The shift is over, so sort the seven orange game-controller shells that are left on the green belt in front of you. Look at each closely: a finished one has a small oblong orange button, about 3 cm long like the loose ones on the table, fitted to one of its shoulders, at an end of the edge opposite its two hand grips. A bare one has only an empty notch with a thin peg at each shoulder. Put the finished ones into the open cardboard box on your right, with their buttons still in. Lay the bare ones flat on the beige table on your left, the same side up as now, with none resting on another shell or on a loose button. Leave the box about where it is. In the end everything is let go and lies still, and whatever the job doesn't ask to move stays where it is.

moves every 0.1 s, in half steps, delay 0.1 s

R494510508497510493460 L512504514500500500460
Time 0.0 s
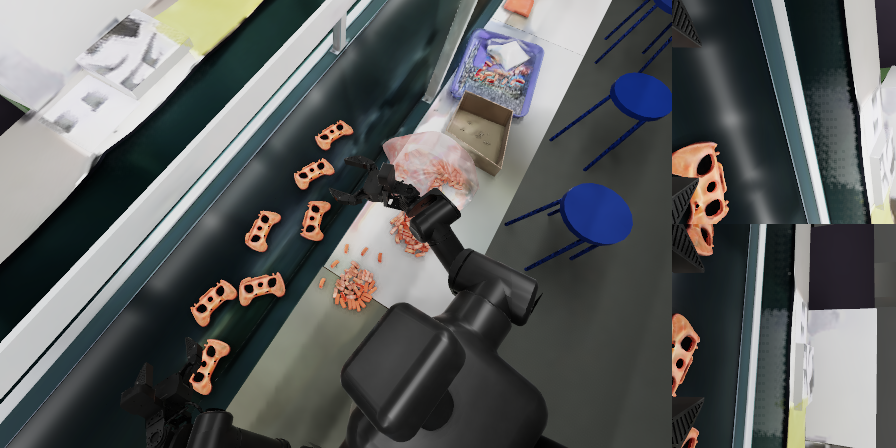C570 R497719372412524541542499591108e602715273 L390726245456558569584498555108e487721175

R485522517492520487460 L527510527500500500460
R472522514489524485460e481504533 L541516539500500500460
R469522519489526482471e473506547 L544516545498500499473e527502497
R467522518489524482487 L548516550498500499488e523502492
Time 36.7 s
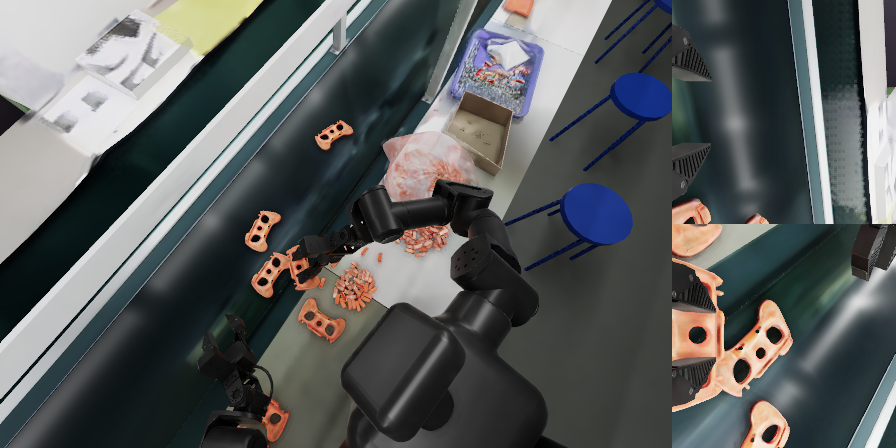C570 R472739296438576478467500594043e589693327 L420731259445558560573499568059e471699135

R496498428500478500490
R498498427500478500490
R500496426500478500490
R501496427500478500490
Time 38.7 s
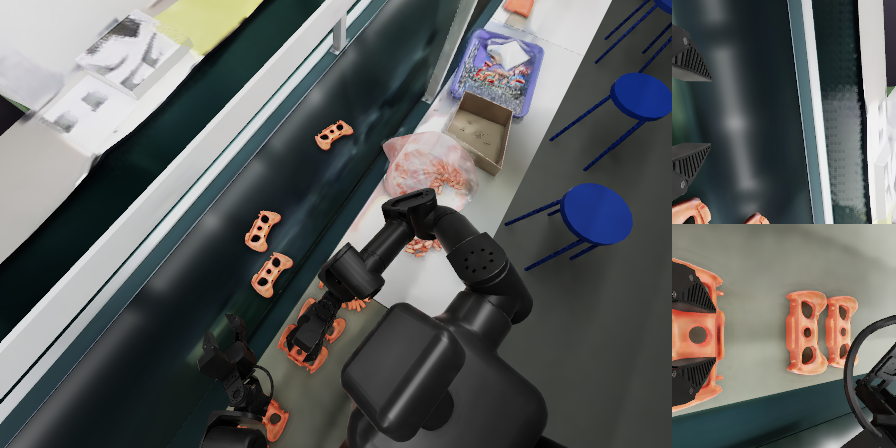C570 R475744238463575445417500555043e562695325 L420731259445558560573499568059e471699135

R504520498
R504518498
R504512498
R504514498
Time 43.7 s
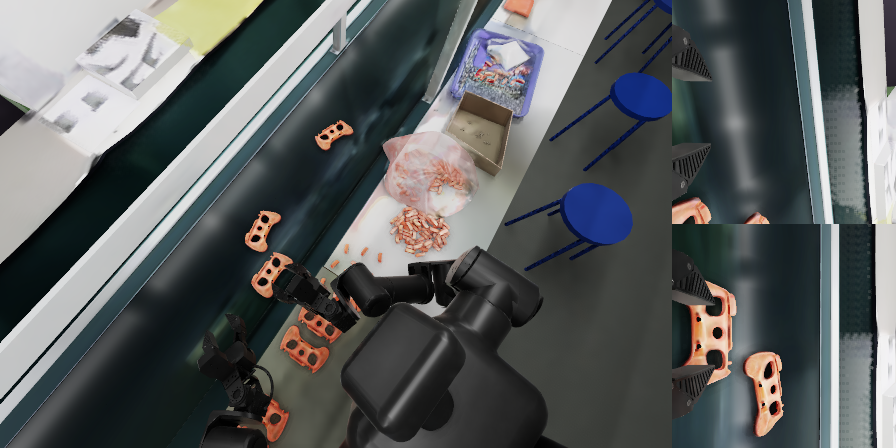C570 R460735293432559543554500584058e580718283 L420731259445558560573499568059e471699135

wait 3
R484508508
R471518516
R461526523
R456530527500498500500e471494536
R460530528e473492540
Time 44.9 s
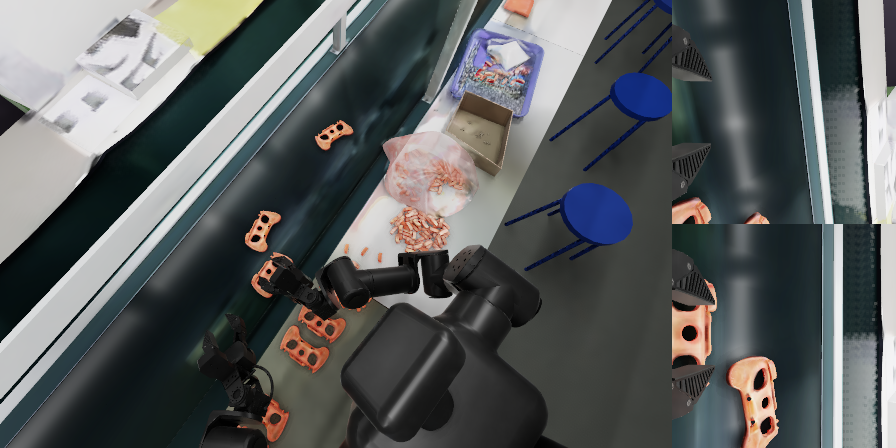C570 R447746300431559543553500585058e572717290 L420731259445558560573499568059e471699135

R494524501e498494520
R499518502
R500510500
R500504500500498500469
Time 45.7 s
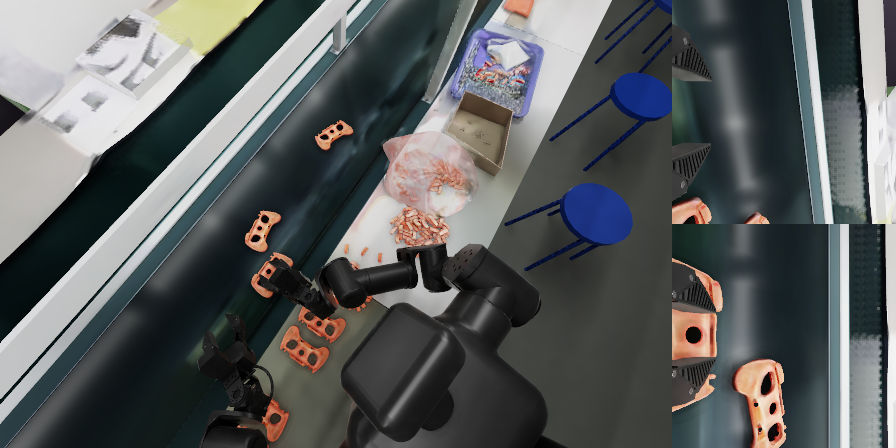C570 R446749300431559542553501585043e571716293 L420731259445558560573499568059e471699135

R500468500500500500486
R498444503
R498428503
R496450502
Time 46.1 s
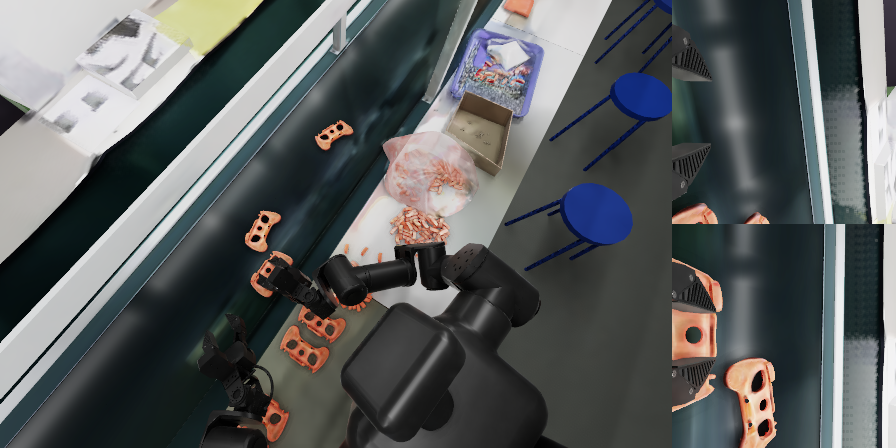C570 R447742300432559542552499585043e570715295 L420731259445558560573499568059e471699135

R496480502
hold
hold
R511496518500504500490
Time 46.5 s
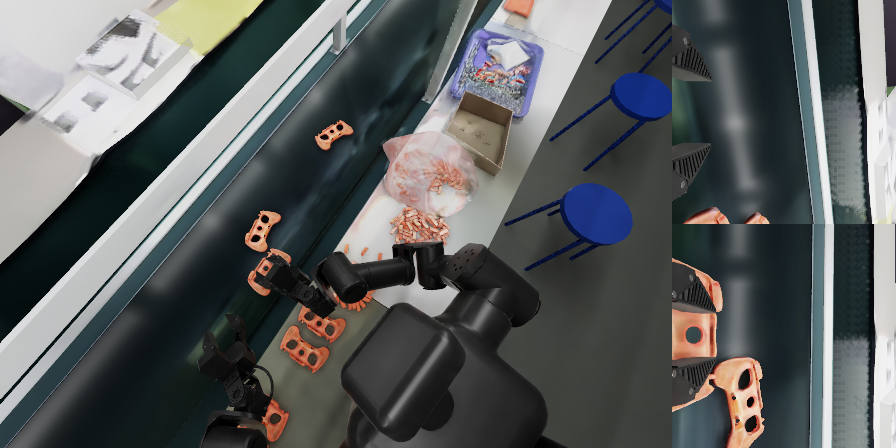C570 R446738300431559542552500585043e569715295 L420731259445558560573499568059e471699135

R523492536500508500490
R533488553500512500490
R537488559500514500490
R539488563500514500490
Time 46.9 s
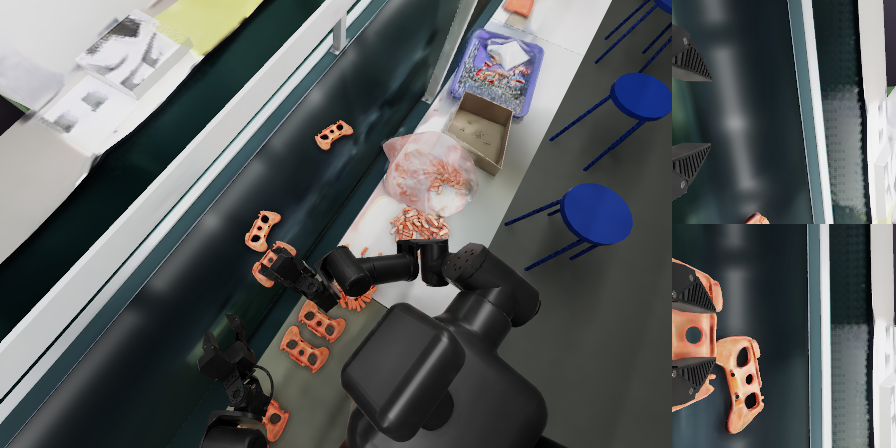C570 R451736308434558547558500582043e572715297 L420731259445558560573499568059e471699135

R540488561500514500490
R540488561500514500490
R539488558500514500490
R543488561500516500490
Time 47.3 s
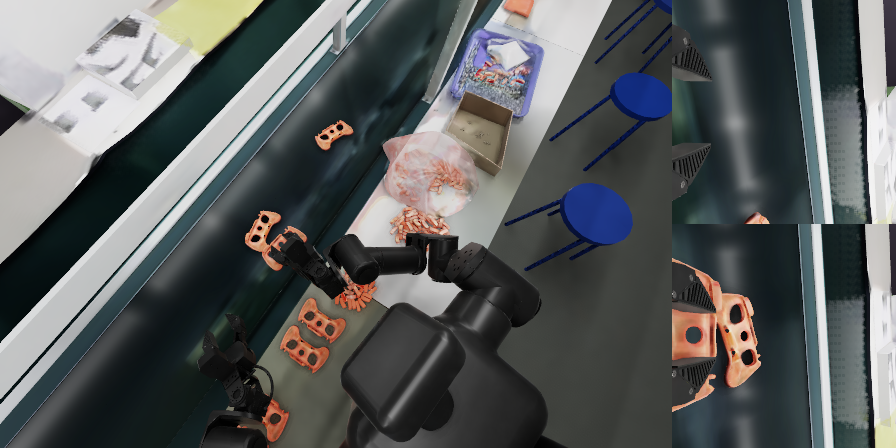C570 R459733320438558553565500576043e577714300 L420731259445558560573499568059e471699135

R540490557500514500490
R542490558500514500490
R544488559500514500490
R542488558500514500490e522500494
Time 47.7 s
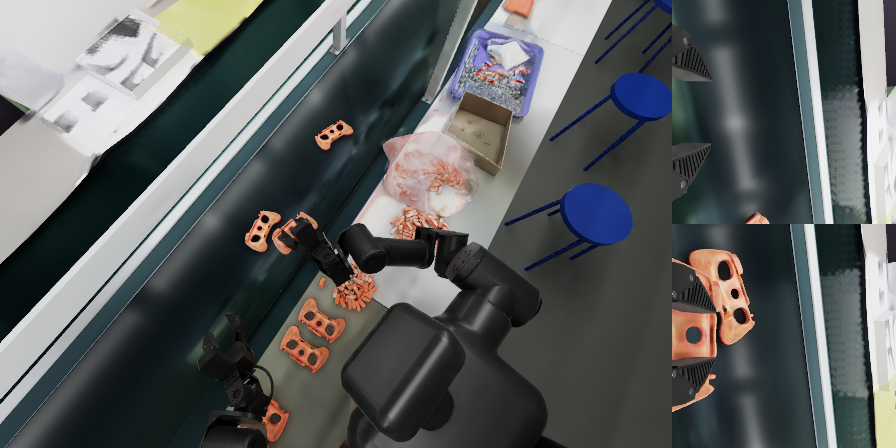C570 R467731332444558559572500569043e582713302 L420731259445558560573499568059e471699135

R543488556500514500490e521502491
R546488553497514500490
R547488554500512500490
R548488557500512500490
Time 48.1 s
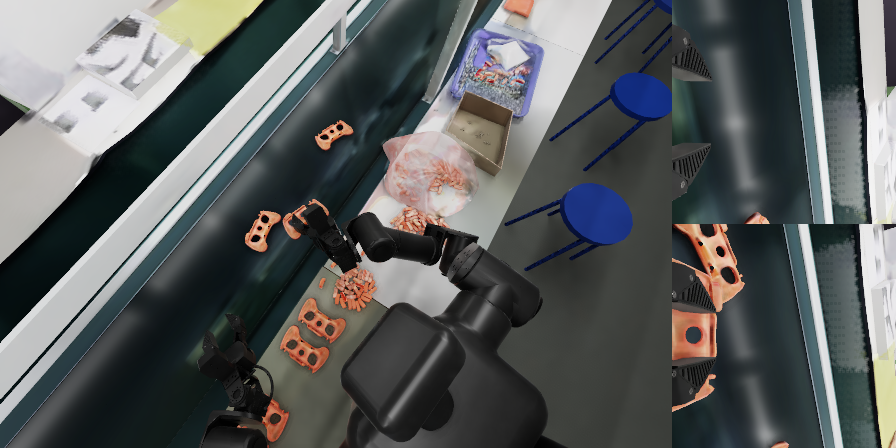C570 R476729343450559564579500562043e586712302 L420731259445558560573499568059e471699135

R547490554500512500490e521498495
R547488554500514500490e517500490
R548488550499514502490
R551486552500514500490
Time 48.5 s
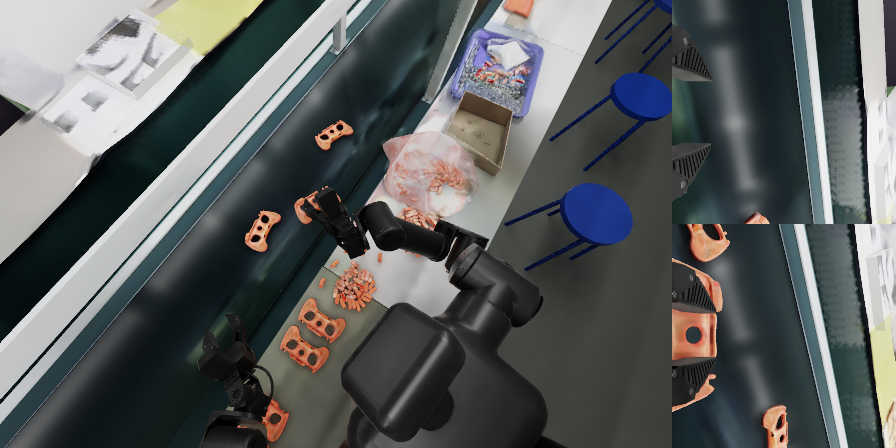C570 R485726354456559568584500555043e591711302 L420731259445558560573499568059e471699135

R550488551500512500490
R550488551500512500490
R552490550500512500490e516498495
R551488549500514500490e513500489
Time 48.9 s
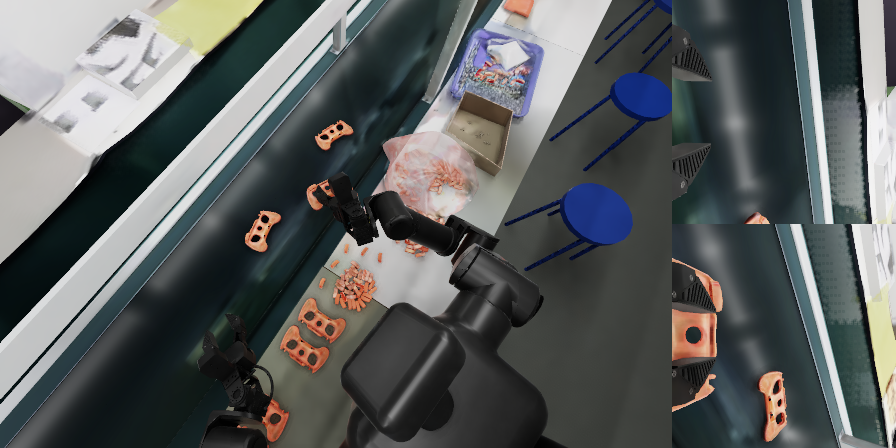C570 R496724365462559572588500547043e596709303 L420731259445558560573499568059e471699135

R552490548499514502490
R554492549500512500490
R555494547500512500490
R556496546500512500490
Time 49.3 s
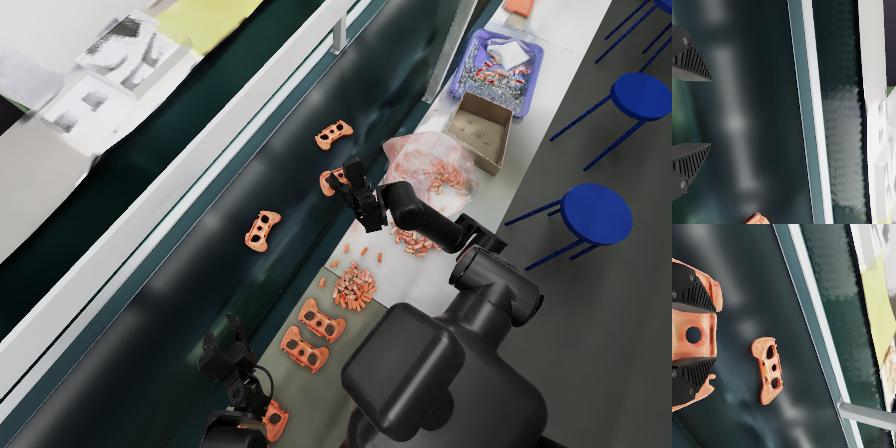C570 R506722375468558575592500539043e599709302 L420731259445558560573499568059e471699135

R558496547500512500490e515498493
R556496546500512500490e510500493
R554498544499514502490
R555500543500514500490
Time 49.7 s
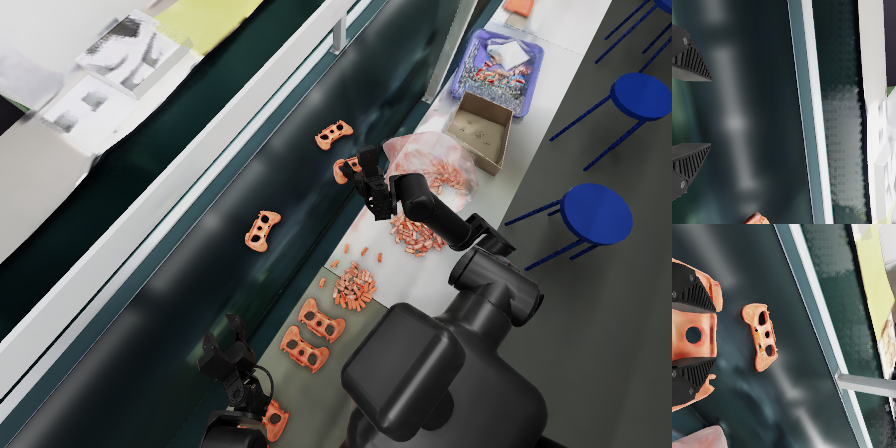C570 R519721385476558578595500530043e603707301 L420731259445558560573499568059e471699135

R557500541500512500490
R558500542500512500490
R558500542500512500490
R558502540499512502490
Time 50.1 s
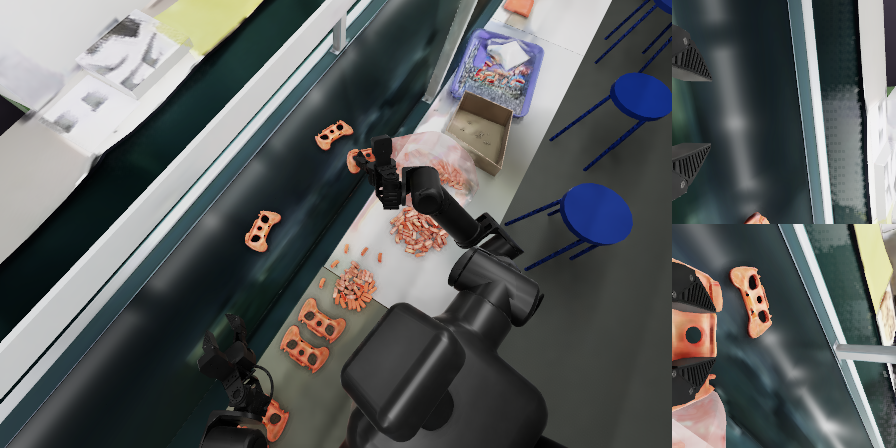C570 R529721392482558579597500523043e606706301 L420731259445558560573499568059e471699135

R561500539499512502490
R561500539498512499490
R561500539500512500490
R561500539500512500490
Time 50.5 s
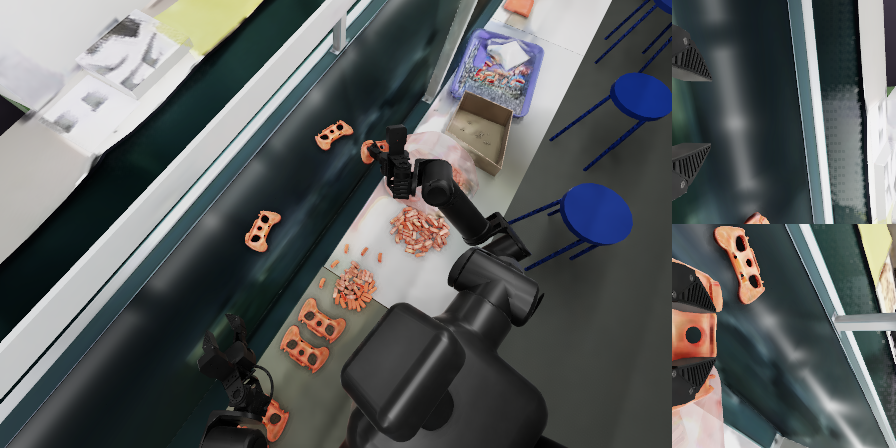C570 R543721401489558580599500514043e610704301 L420731259445558560573499568059e471699135

R565500537500514500490
R561498535500512500490
R561500535500512500490
R563498536500512500490
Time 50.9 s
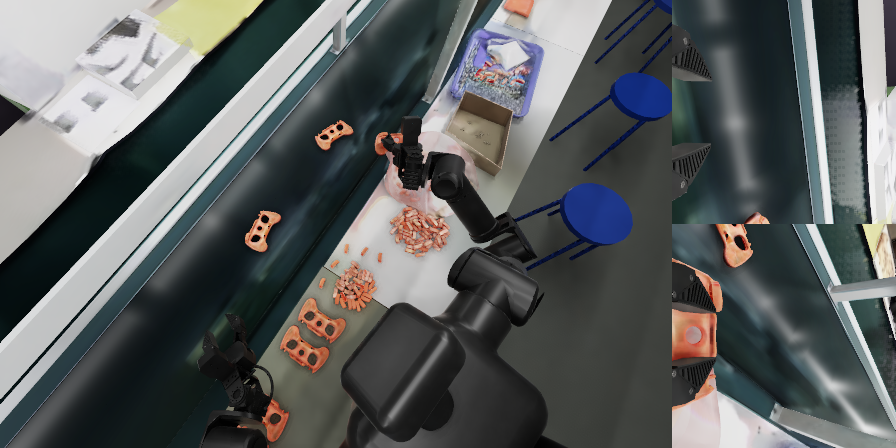C570 R555721409496558581600500505043e613703301 L420731259445558560573499568059e471699135

R564498534500512500490
R565498533500512500490
R565498533500512500490e503498500
R565498533502512501490e502498501
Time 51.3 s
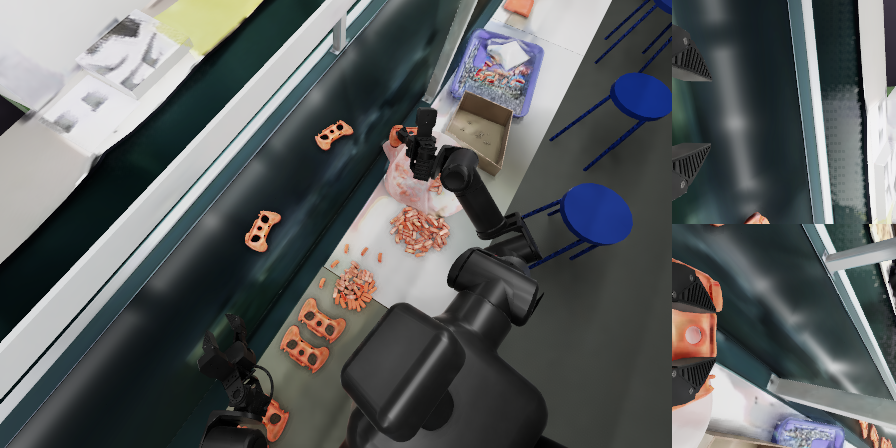C570 R569721415504559581600499497043e615701301 L420731259445558560573499568059e471699135

R563498529500514503490
R566500528499514502490
R566498528500512500490
R566496528500512500490
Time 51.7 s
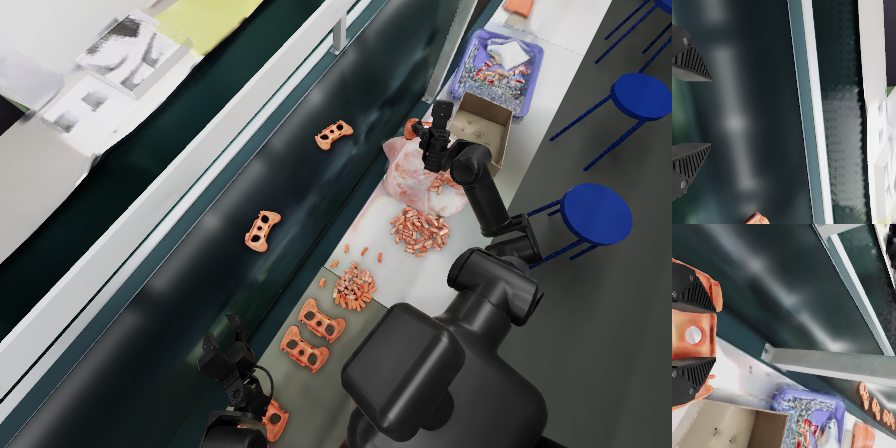C570 R582721421510559580599500488043e616700301 L420731259445558560573499568059e471699135

R567498527500512500490
R567498527502512501490
R567500524502512501490
R567502524500512500490
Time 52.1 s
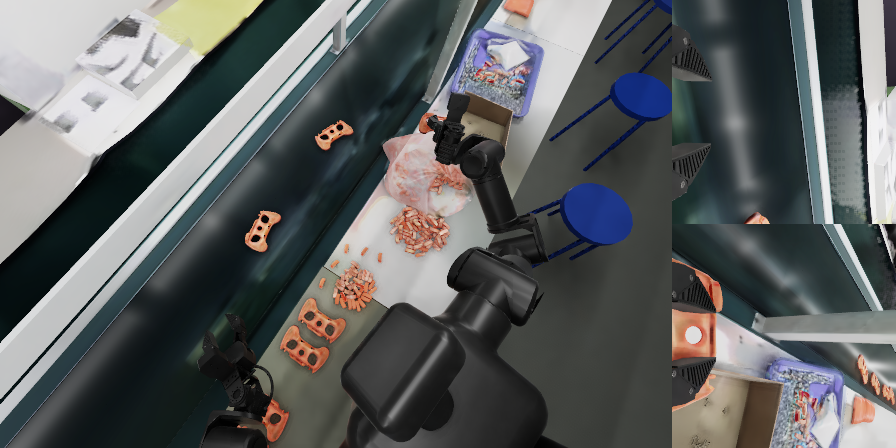C570 R594721425516559579598500480043e617699302 L420731259445558560573499568059e471699135

R568502522500512500490
R568502522500512500490
R569504521500512500490
R568504519502512501490
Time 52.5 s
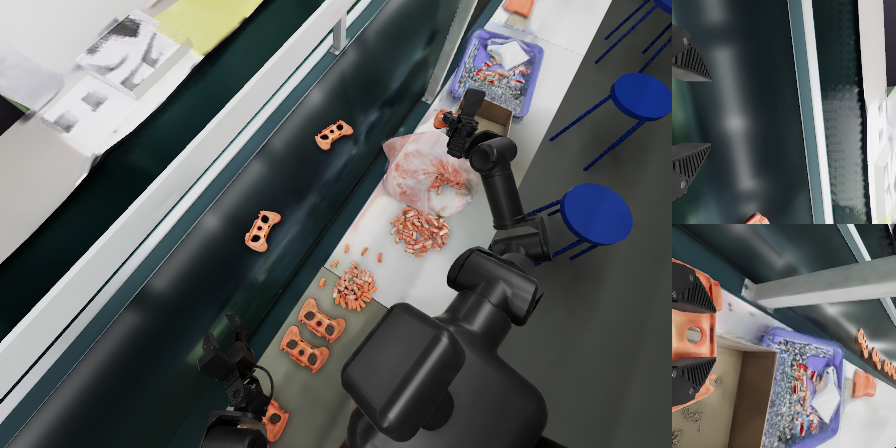C570 R610722430523559577596500471043e619697303 L420731259445558560573499568059e471699135

R568506519502514501490
R569508518500514500490
R566506518500512500490
R561504517502510501490
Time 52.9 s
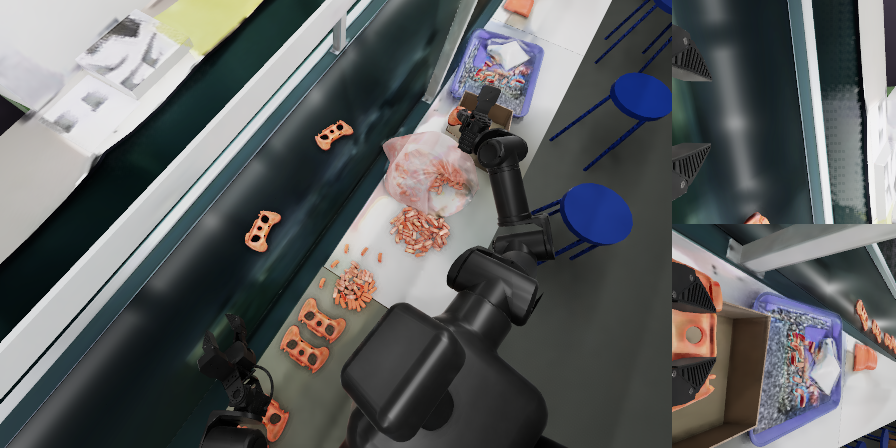C570 R622724433530559575593500464043e620695305 L420731259445558560573499568059e471699135

R539502511502506501490
R534504507500506500490
R533502509500506500490
R532500511500506500490
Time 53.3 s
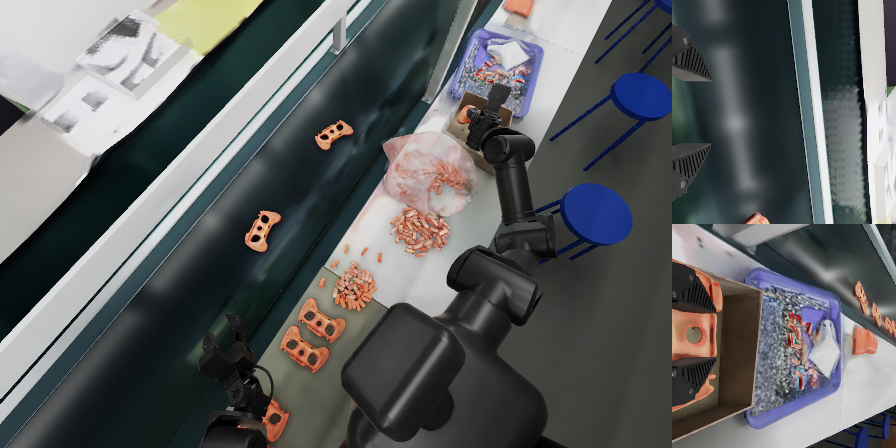C570 R632726435534559573591500459043e621693306 L420731259445558560573499568059e471699135

R525500510503506500490
R517498507
R509500504
R511502505499502502490
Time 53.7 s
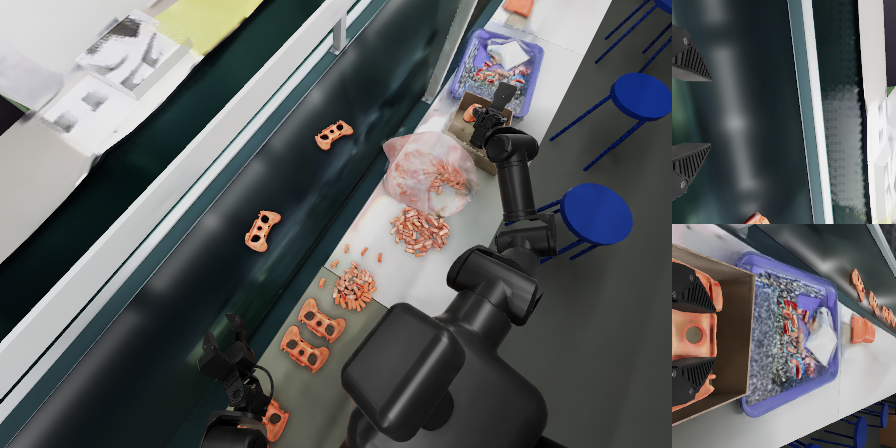C570 R636726436536558573590500456043e621693307 L420731259445558560573499568059e471699135

R515500506
R513498507502502501490
R513498507502504501490e494502505
R509498504
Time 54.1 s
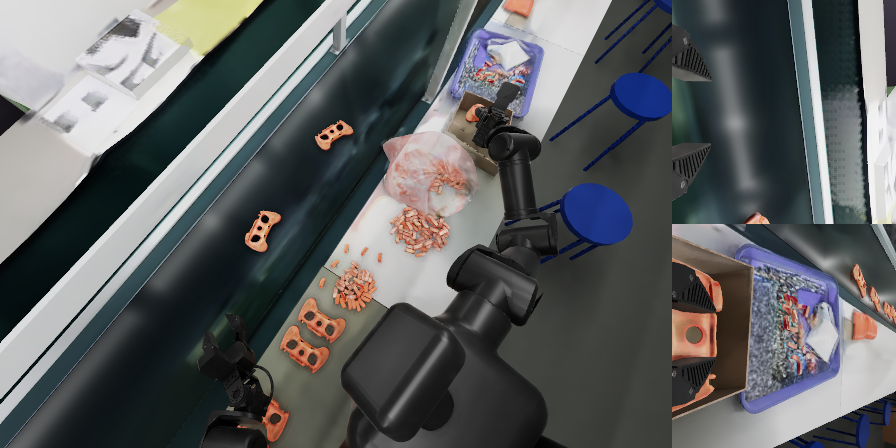C570 R639727437537559572589499454043e621692308 L420731259445558560573499568059e471699135

R500498503
hold
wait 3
R499516512
R498534520500502500490
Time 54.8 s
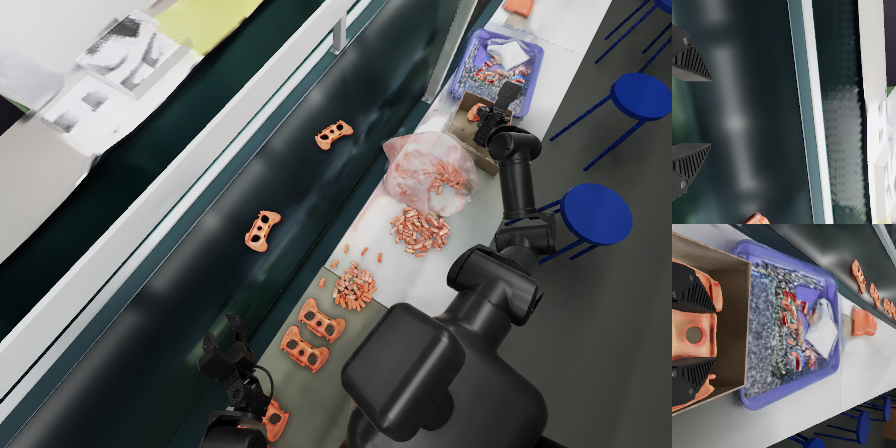C570 R640727437537558572589500454043e620692308 L420731259445558560573499568059e471699135

R497554515
R495558511
R496540505
R496536499
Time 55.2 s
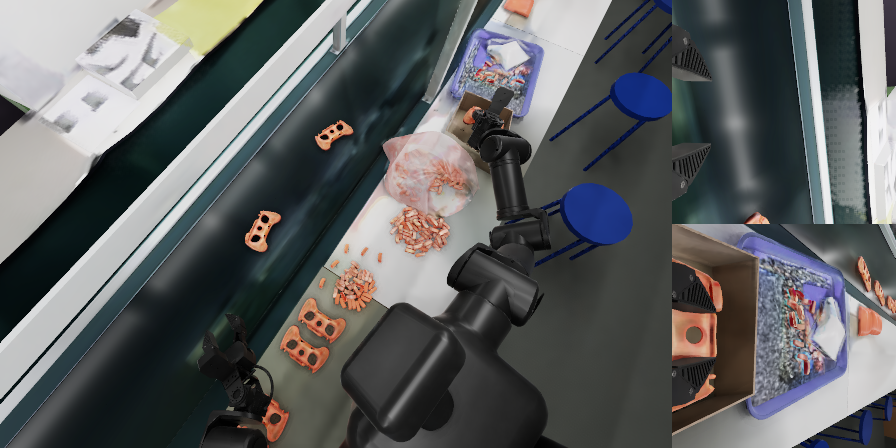C570 R640736440538559572588500453043e618693310 L420731259445558560573499568059e471699135

R497534500
R498538496
R498522499
R497516500
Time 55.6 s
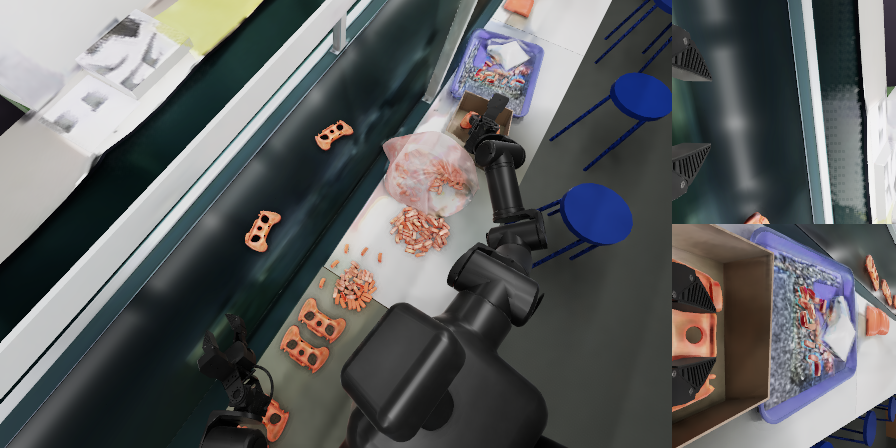C570 R640743440538559572588500453043e616694310 L420731259445558560573499568059e471699135

R497518500
R498520499
R498518499
R498512499
